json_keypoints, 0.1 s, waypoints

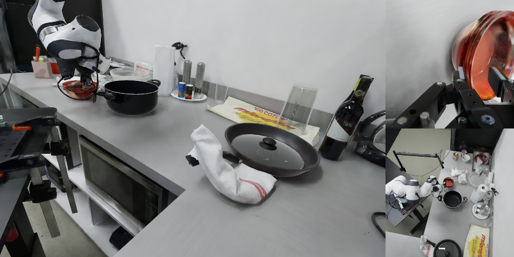R 269 487 96, -14 62 -77, -21 74 64, 36. Camera 332 -534 360, 42 80 -43, 90 -41 12
{"arm": {"points": [286.2, 411.9, 187.7, 275.0, 466.4, 77.8, 263.1, 507.3, 113.3]}}

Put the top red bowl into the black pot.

{"arm": {"points": [286.0, 425.1, 171.5, 273.3, 479.2, 61.4, 263.8, 521.3, 97.7]}}
